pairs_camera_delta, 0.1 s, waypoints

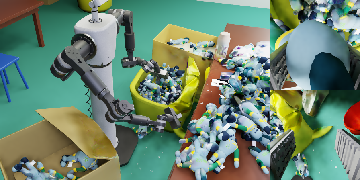R 304 204 1964, 49 12 86, 37 87 -33, 46. L 224 -98 2288, 31 38 87, -86 -28 43, 47. Camera 1767, 0 -83 -56

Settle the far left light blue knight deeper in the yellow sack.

R: position x=+0 y=+0 z=+0 rotation rx=+0.3 ry=-0.1 rz=+0.1 grip=-1 | L: position x=-2 y=+2 z=+15 rotation rx=+1.2 ry=-0.3 rz=-1.4 grip=-47
